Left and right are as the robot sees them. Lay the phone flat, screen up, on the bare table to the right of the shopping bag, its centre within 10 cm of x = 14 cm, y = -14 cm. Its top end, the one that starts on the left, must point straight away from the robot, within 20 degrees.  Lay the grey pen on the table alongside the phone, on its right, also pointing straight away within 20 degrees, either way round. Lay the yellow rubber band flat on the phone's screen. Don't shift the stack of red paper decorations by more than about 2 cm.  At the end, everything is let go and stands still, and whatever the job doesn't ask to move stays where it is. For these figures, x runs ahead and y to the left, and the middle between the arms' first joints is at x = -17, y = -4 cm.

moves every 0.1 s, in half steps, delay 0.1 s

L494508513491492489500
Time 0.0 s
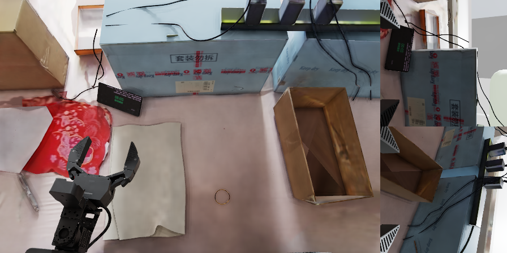C568 R620622286466558574591501541108e609636188 L453654308514523596599500486108e437634162

L489514527482486478500
L486508535481482474500e491532543
L484506536481482476500e482534550
L488510537480484478494
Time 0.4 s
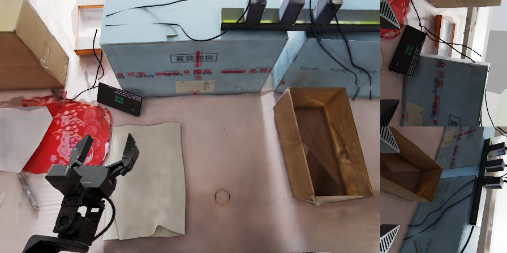C568 R620622286466558574591501541108e609636188 L450659314508536593598480499108e438640168

L486506539481482476494
L484506538481480474493e510542572
L481504540481480474495e500536576
L480514538479482475495
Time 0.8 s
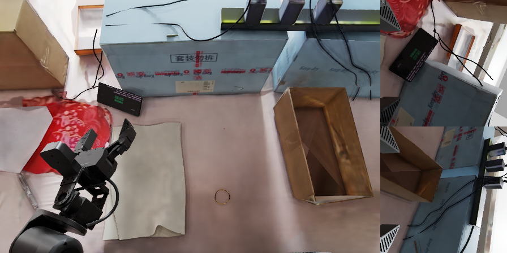C568 R620622286466558574591501541108e609636188 L448662320504550587591463517101e441648182

L479512540481482474500
L479510540481480474495e511524582
L479512540479480473500e493516578
L482516538479482475500
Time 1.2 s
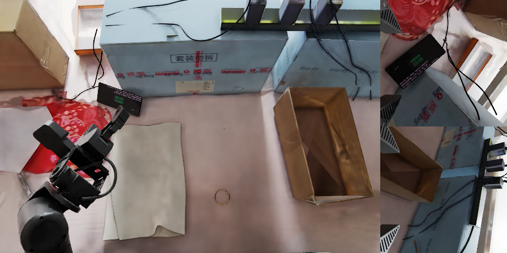C568 R620622286466558574591501541108e609636188 L445666327504562578579450536096e444653198

L484514538479482473500
L486514539479482473500e491502567
L484514538479480473500e473496559
L486518537479482473494
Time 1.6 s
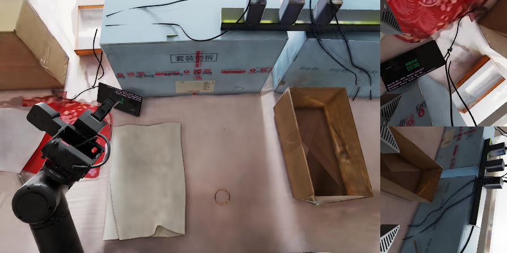C568 R620622286466558574591501541108e609636188 L442669334507573568562444554095e444654212

L490518537479482473494
L493508523488488485495e474492531
L496504522489492487495e461490522
L494514517485492486500
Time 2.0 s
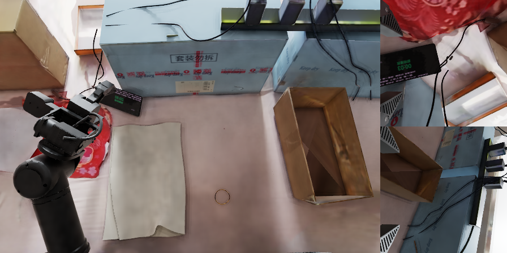C568 R620622286466558574591501541108e609636188 L440671339512579560549443566089e440653221

L494512521488490485500
L496504514493492489500e470490513
L497504512493494491500e459488508
L495508509491496493500
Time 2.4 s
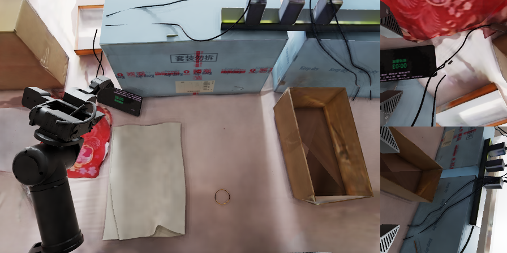C568 R620622286466558574591501541108e609636188 L439673342515582556540443572087e436652225

L497508512491494491500
L494506513493492491500e472488515
L496506514493492489500e462484512
L497506508494496495500
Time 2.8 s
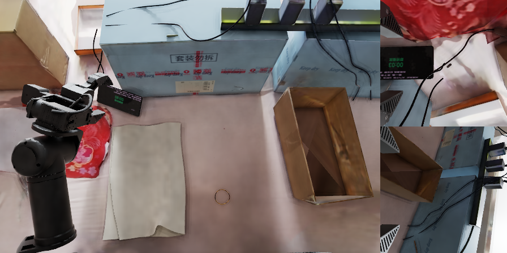C568 R620622286466558574591501541108e609636188 L438674345519584552532445577087e432650228

L502502504
Le488496501
Le488496501
hold
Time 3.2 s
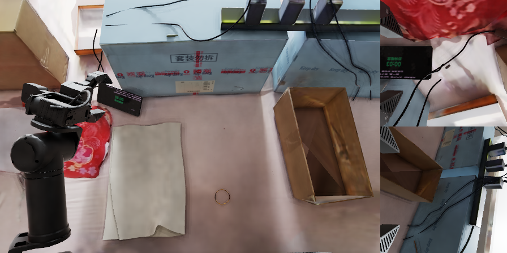C568 R620622286466558574591501541108e609636188 L438674346519584550531446578087e429648228

hold
hold
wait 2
L502506500500500500494
L504512502500500500494
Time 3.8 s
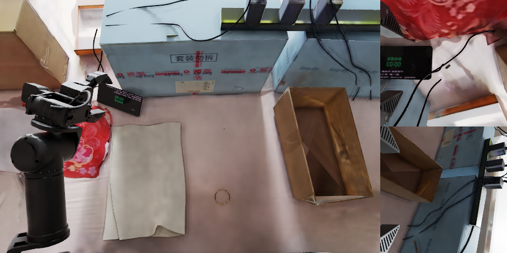C568 R620622286466558574591501541108e609636188 L438675346519584551531446578086e428648228

L504514502498500500495e478492498
L506514503498500500495e474490497
L504516502
L508514501
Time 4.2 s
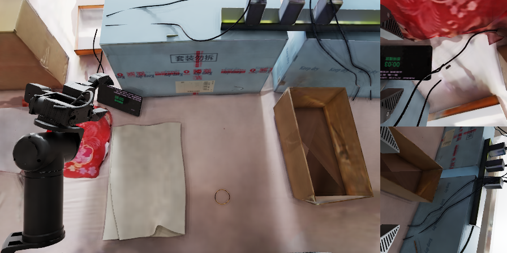C568 R620622286466558574591501541108e609636188 L439677346519584550531446578080e425647228

L504514502
L506514505e486494500
L506514505e482492500
L502512504
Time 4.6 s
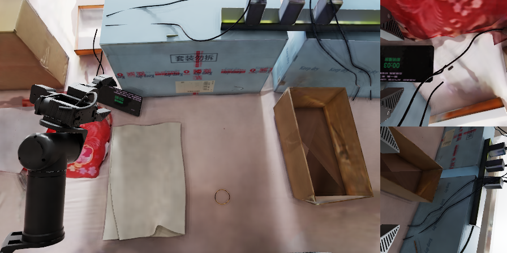C568 R620622286466558574591501541108e609636188 L440680347519584550531446579079e424647228

L503512506
L501510508
L501512508
L503512508
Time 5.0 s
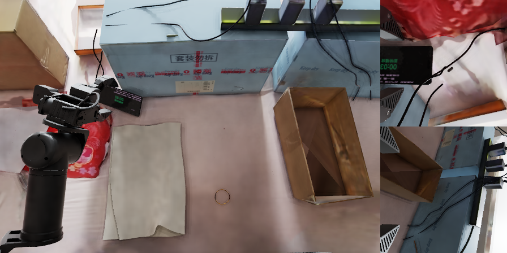C568 R620622286466558574591501541108e609636188 L440682348519584550531446579079e423646229

L505510507e489494505
L505510507e487492505
L501512508
L503512508
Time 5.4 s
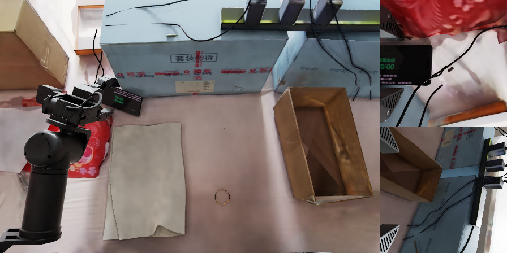C568 R620622286466558574591501541108e609636188 L442684349519584550531446579079e422645229

L501510508
L503510508
L503510506
L500500500
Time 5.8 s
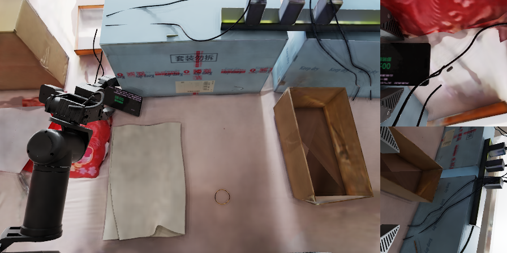C568 R620622286466558574591501541108e609636188 L441685351519584551531446578079e422645230

L500500500
hold
hold
hold
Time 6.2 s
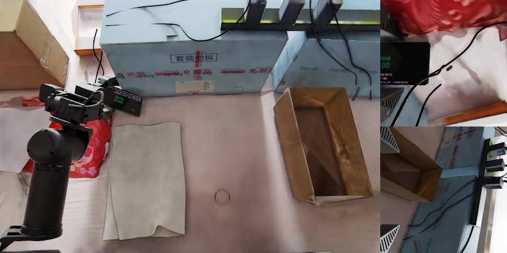C568 R620622286466558574591501541108e609636188 L441685351519584550531446579079e422645231

hold
L499500494
L497502490
L495502491
L494504495
L496506498
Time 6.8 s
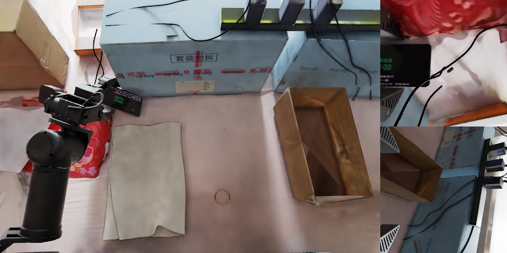C568 R620622286466558574591501541108e609636188 L441685350520584550531446578079e422645230

L496504498
L496504498
L496506498
L496506498
L498504498
L498504498
L498504498
L498504498
L498504498500500500495
L498504500500500500495
L498504500500500500474
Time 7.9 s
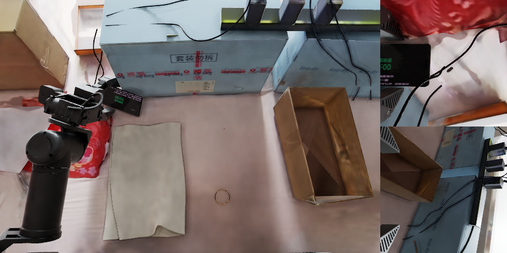C568 R620622286466558574591501541108e609636188 L441685350520584551531446578077e422645230

L500506498500498500476
L500506498500500500482
L502504498500500500485
L502504498500500500485
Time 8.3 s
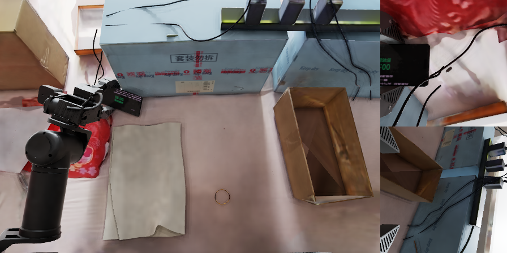C568 R620622286466558574591501541108e609636188 L441685350520584551531445578068e422645229

L500504498500500500485
L501496494
L499486490
L496474485
L493462489
L493454491
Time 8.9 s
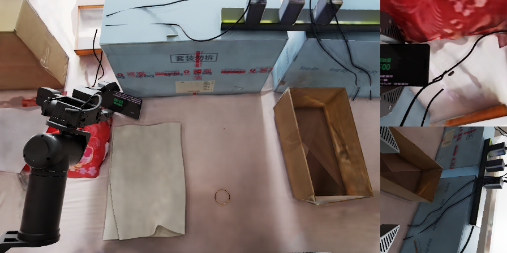C568 R620622286466558574591501541108e609636188 L440683347519585550531447579068e421645228

L493452489
L496466496e480490496
L498480504e482490500
L501490506
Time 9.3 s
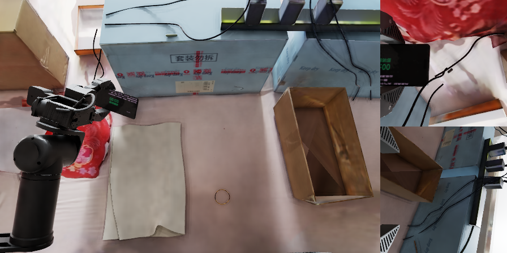C568 R620622286466558574591501541108e609636188 L439678345519585550531447579068e419645226

L503490506
L501488506
L501488506
L501490506
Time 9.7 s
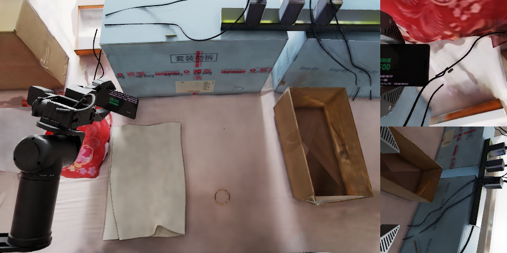C568 R620622286466558574591501541108e609636188 L440678345519584550531446578068e418644226

L500494504
L500496502
hold
hold
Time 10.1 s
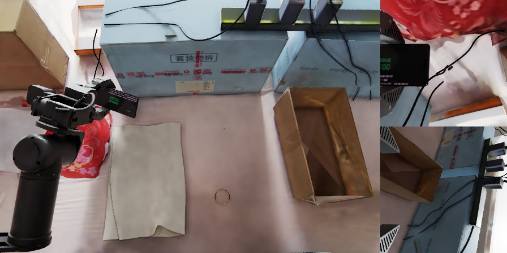C568 R620622286466558574591501541108e609636188 L440677346520584551531446578068e418644226

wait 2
L510492483498506504490
L520484468495514508490
L535488460493520509490
L543494460493522511490e468480498
L552500466491522511490e467478506
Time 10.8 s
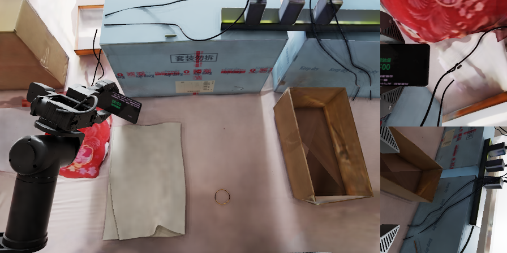C568 R620622286466558574591501541108e609636188 L446674339520587545543450576068e415642226

L552502470491522511490
L557502474493522509490
L555504476495522509490
L555506478493520509490e481478524
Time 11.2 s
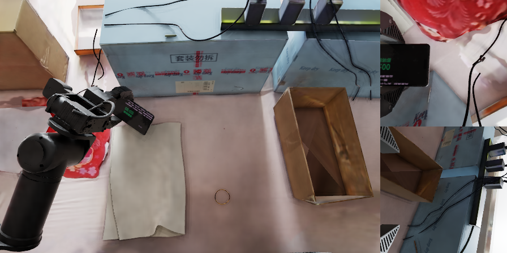C568 R620622286466558574591501541108e609636188 L456674334520590538557458571068e412639229

L555506476493520509490e477474530
L553504478495522511490
L557506476493522509490
L559506478493520509490
